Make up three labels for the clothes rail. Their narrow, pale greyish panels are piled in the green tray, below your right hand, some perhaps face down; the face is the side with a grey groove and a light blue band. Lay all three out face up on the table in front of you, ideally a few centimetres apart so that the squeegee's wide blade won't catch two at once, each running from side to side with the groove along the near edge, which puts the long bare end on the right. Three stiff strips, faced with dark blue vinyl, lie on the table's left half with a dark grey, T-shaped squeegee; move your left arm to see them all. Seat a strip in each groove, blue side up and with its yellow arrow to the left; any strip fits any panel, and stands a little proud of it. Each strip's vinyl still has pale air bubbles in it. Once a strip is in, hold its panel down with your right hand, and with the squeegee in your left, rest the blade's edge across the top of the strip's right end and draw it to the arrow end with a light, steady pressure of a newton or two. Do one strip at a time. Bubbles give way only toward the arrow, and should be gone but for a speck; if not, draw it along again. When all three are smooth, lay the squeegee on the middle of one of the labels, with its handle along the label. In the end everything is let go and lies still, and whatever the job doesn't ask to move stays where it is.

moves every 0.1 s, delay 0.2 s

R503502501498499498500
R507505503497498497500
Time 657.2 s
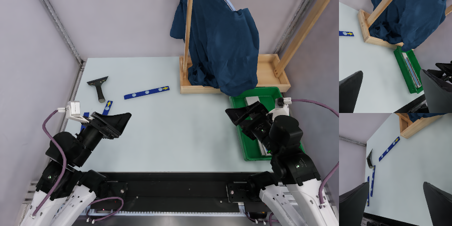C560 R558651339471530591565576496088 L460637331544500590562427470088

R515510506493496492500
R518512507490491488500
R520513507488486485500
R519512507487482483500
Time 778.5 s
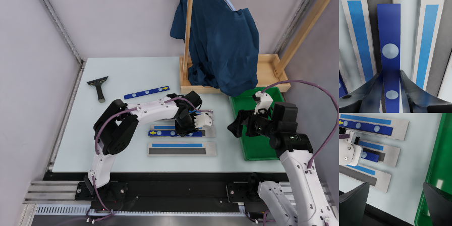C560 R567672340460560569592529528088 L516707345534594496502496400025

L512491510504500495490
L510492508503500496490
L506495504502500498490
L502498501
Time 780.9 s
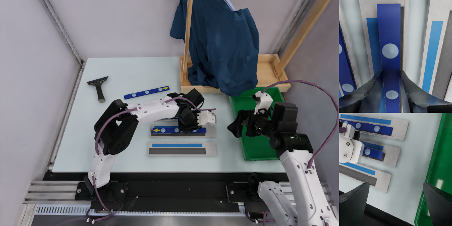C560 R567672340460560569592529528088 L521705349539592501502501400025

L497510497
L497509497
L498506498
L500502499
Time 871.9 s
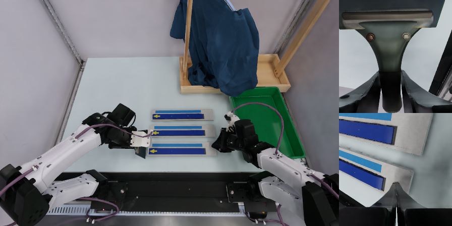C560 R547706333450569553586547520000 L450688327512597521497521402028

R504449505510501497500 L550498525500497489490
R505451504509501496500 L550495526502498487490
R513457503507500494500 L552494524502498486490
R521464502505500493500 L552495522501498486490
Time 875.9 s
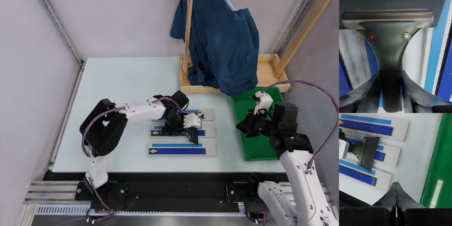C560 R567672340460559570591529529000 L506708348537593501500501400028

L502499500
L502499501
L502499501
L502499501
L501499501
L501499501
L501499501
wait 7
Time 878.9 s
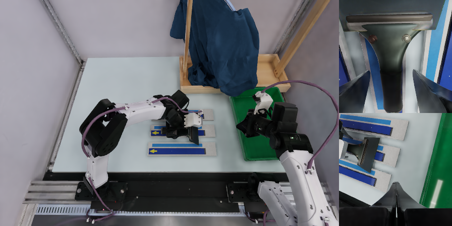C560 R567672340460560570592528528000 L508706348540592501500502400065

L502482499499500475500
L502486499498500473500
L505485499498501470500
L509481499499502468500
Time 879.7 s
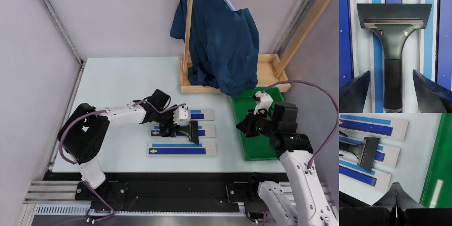C560 R567672340460560570592528528000 L507701348573568501503499400065

L508477495500502478500
L507480497501502484500
L505483497501502489500
L502487497501501492500
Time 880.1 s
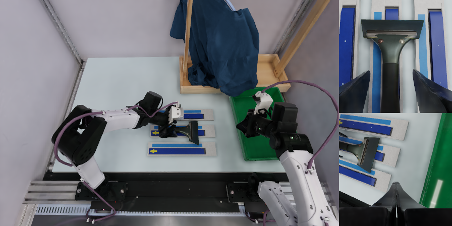C560 R567672340460560570592528528000 L509698348585553501502498400065

L500490496500501494500
L499491496500501495500
L498493497500500497500
L499495498
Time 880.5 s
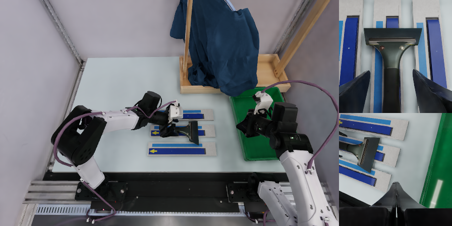C560 R567672340460560570592528528000 L509696347587549500501498400065

L499499498
L499502499
L499503499
L500503500
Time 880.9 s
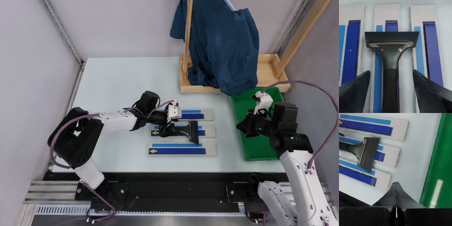C560 R567672340460560570592528528000 L509694347588547501501499400065

L500502500
L500502500
L499503500
L500502500
L500502500
L500502500
L500502500
L500502500
L499502500
L499502500
L499502500
L500502500
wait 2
L498507501
L497512502499501500500
L496517502
L496519502
L497516502
L499511502503503498500
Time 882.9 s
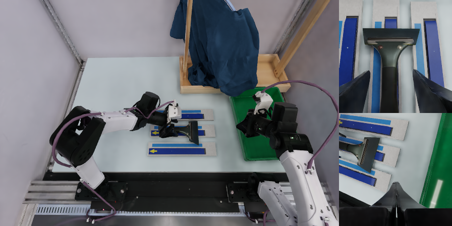C560 R567672340460560570592528528000 L508699347587549500502496400065

L500508503504504497500
L500506502503504497500
L500506502503504497500
L501507500502504497500
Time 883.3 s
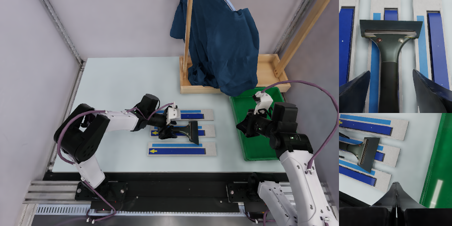C560 R567672340460560570592528528000 L508702347587549500502496400065

L501505499502504497500
L501503499502504497500
L501500499502503497500
L502499499502503496500
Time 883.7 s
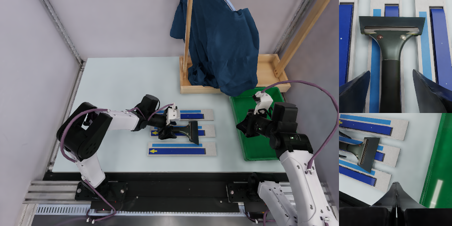C560 R567672340460560570592528528000 L507704348587550500502496400065

L502499499502503496500
L502499499502503497500
L501499500501503497500
L501499500501502498500
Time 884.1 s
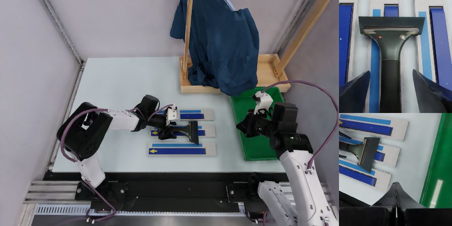C560 R567672340460560570592528528000 L507704348587549499501497400065

hold
hold
hold
hold
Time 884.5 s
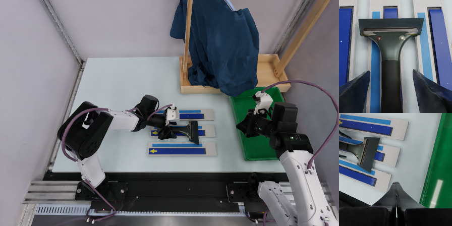C560 R567672340460560570592528528000 L508704348588547498499498400065

hold
L500501499500500501460
L500501499500500501460
L500501499500500501460
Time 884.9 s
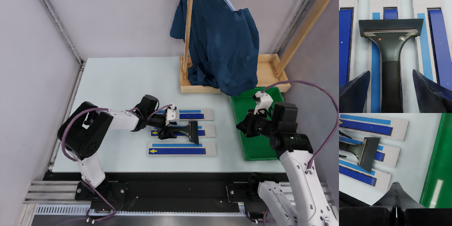C560 R567672340460560570592528528000 L508703348588547498499498400060

L500501500500500501471
L499501500500500501472
L499501500500500501472
R498502506501502501500 L500498500500500500490
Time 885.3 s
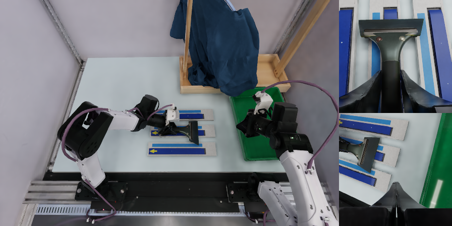C560 R567672340460560570592528528000 L508703348588547498499498400028

R495504512502504502500 L500494500500500499490
R489509524504508505500 L501487501501499497490
R484511535507511506500 L502480501502499495490
R486508536508511506500 L503478501503500495490
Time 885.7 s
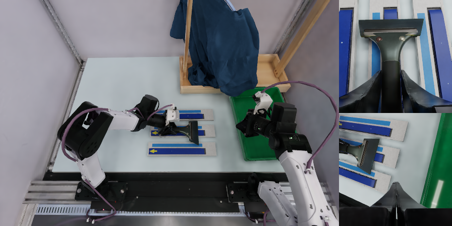C560 R567674341461559571592529527000 L508703348588547498499499400028

R487505542510514507500 L505471506504500493490
R488500547513516508500 L508464512505500492490
R486497547514515508500 L509461515506500491490
R485499549514516509500 L514457527506499497490
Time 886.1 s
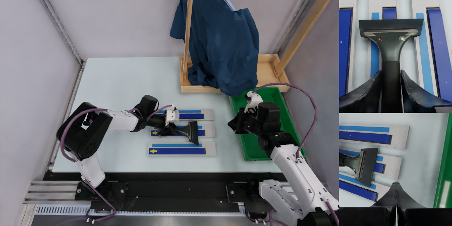C560 R561682350464556574592534519000 L507703347588547498499499400028

R485497551515517509500 L518454539507498504490
R486495548516516509500 L519455544507498507490
R486494546516516509500 L518465546507497513490
R488492545517517510500 L513484541502496518490
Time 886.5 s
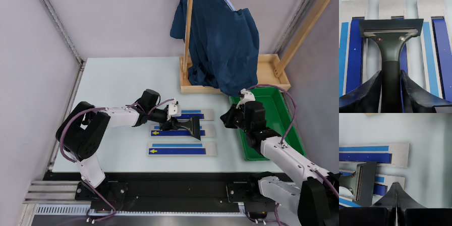C560 R556688360469552580592538511000 L510695354588547500499502400028

R487492544517516510500 L511495537500496521490
R489501537514513509500 L511498535500496522490
R492506531513510507500 L510496534502496521490
R496511522511507505500 L506502525502497516490
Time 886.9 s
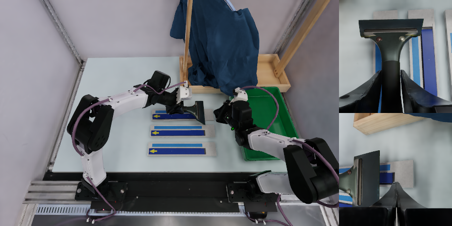C560 R551694371477543587590543502000 L517689370580560505502506400028

R497512515510505504500 L502508514502498510490
R497505511509503503500 L497510505501498506490
R496501510510502503500 L498505503501499503490
R496497509509502503500 L501501504
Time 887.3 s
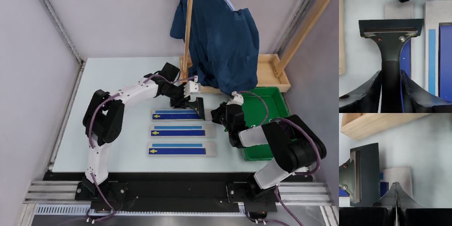C560 R551703374481542589589545498000 L518693375571570506502506400028

R496500507508502503500 L502500504
R497499505506501502500 L502500504
R497496506506501502500 L500498501
R497494505505501501500 L498497499502499500490
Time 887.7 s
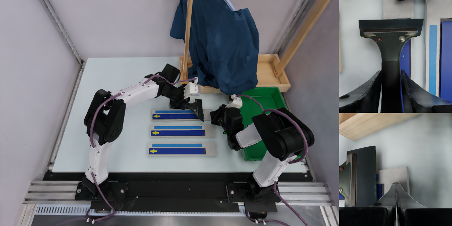C560 R551706375481538590589546499000 L518694375570571505502505400028

R497495505505501501500 L497495497501499500490
R497496503504501501500 L499490500
R497496503503501501500 L499487500503499499490
R498495502503501501500 L497487497
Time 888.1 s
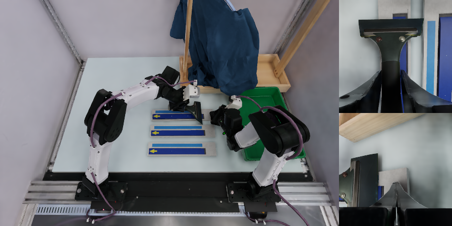C560 R551707376481536591588547500000 L517696374569572504502503400028

R498494503503501501500 L497487497
R498494503503501500500 L498486497
R498495502 L498485499
R498496502 L498485499
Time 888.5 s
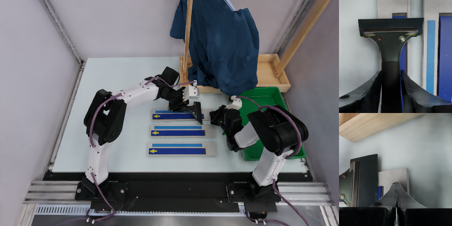C560 R551707376481536592588547500000 L517697373569572504502504400028

R498496502 L498485499
R500498502 L498485499
L499486499
L500487500
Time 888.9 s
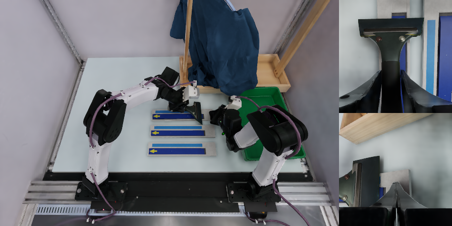C560 R550706376482534592588547500000 L516697373569572504502504400028

L502488502
L503492502
L503496502
L503498502
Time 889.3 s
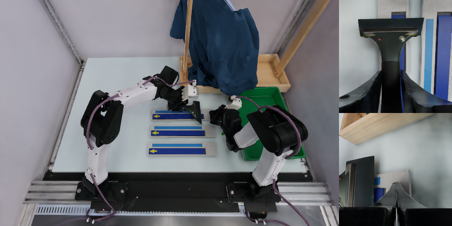C560 R550705376482534592588547500000 L515694373569572506503505400028

L503499502
L502499502
L502499502
L502499503
L502499503
L502499502
L502499502
L502499503
L502499502
L502499502
L501499502
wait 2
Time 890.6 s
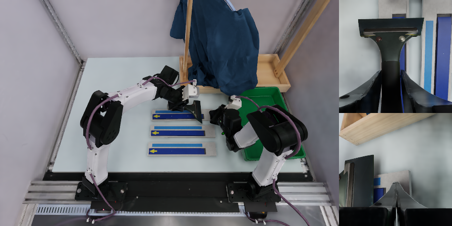C560 R550705376482533592588547500000 L516693373569572506503506400028

R500502499
R499505498498500500500
R499509497497500500500
R498512496496500499500
R498513496496500499500 L494507495497500503490
R498512496497500499500 L488513491495500505490
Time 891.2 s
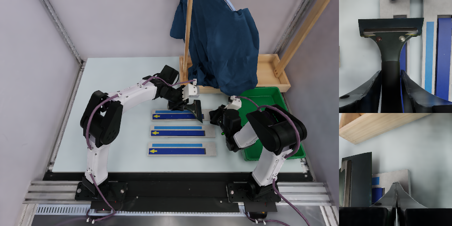C560 R550707376482535592589547500000 L516693373570571506503506400028

R499510496497500499500 L479517487493500507490
R500510495496500499500 L471521483491500508490
R501510494496500498500 L465522482491501509490
R501510494496500498500 L459521483492501510490
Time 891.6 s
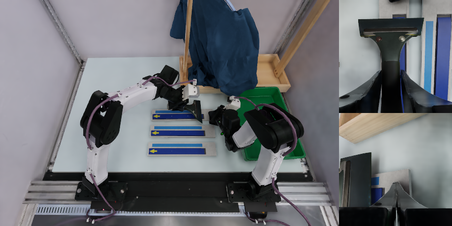C560 R550707377482534592588547500000 L516693373569572506503505400028

R501510494496500498500 L456515485493501509490
R501510494496500498500 L454511486495502509490
R501510494496500499500 L452511484495502510490
R501510494496500499500 L452511484495502510490
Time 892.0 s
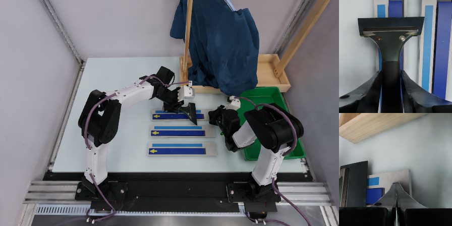C560 R550707377482534592588547500000 L509696372566575503503502400028

R501510495496500499500 L452512483494502510490
R501509495496500499500 L452512482494502510490
R501509495496499498500 L452512482494502510490
R501509495496499498500 L452512481494502510490
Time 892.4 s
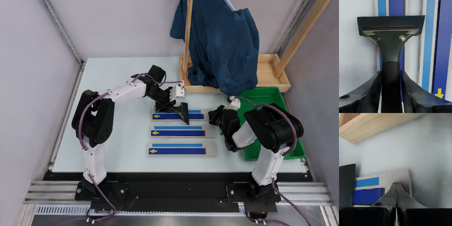C560 R550707377482534592588547499000 L498696372563578503504501400028

R501509495496499498500 L452512480494503510490
R501509495496500498500 L452512480494503510490
R501508496497500499500 L452512480493503511490
R501507496497500499500 L452513479493502511490
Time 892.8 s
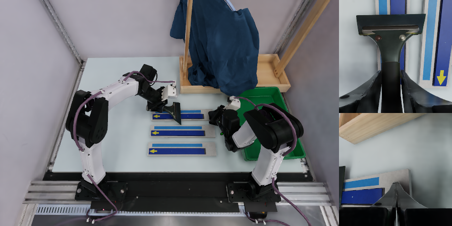C560 R550707377482534592588547499000 L488696373560580503504501400028

R501507496497499499500 L453513478493502511490
R501507496497499499500 L452513477493502511490
R501507496497499499500 L452513477493503511490
R501507496497499499500 L452513477492503511490
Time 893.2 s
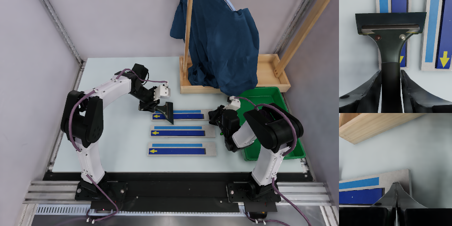C560 R550707377482534592588547499000 L480697373558582503504501400028

R501507496497499499500 L452513476492503511490
R501507496497499499500 L452513475492503511490
R501507496497499499500 L452512475492503511490
R501507496497499499500 L454511474491503510490
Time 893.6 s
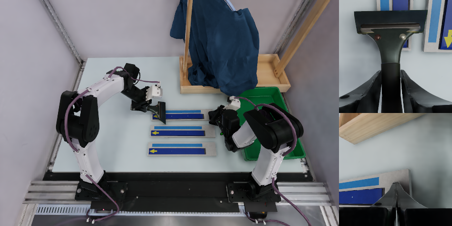C560 R550707377482534592588547499000 L471697374554584503504502400028

R501507496497499499500 L463511474491503509490
R501507496497499499500 L469506474492503507490
R501507496497499499500 L474502475494503505490
R501507496497499499500 L476499476495503505490
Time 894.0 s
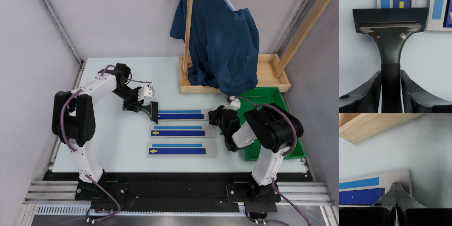C560 R550707377482534592588547499000 L461697374551586503504502400028

R501507496497499499500 L481500476494503504490
R501507496497499499500 L486499476494503503490
R501507496497499499500 L489499476494503502490
R501507496497499499500 L489497477495502501490
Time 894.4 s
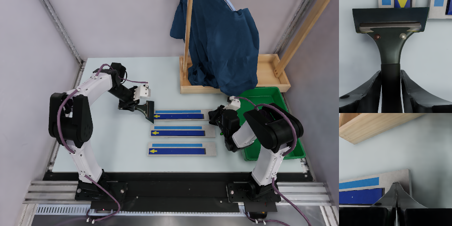C560 R550707377482534592588547499000 L457696374549587505503504400028

R501507496497499499500 L489495478496502501490
R501507496497499499500 L489494478496501501490
R501507496497499499500 L491498477494502501490
R501507496497499499500 L492503476493502501490
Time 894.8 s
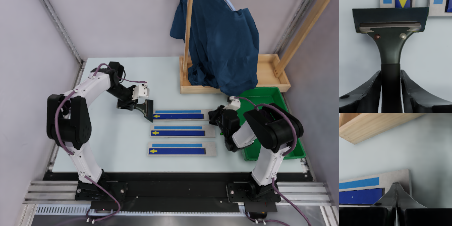C560 R550707377482534592588547499000 L456693374549587507503507400028

R501507496497499499500 L493507476492502501490
R501507496497499499500 L493507477492502501490
R501507496497499499500 L494507476492502501490
R501507496497499499500 L494507476492501501490
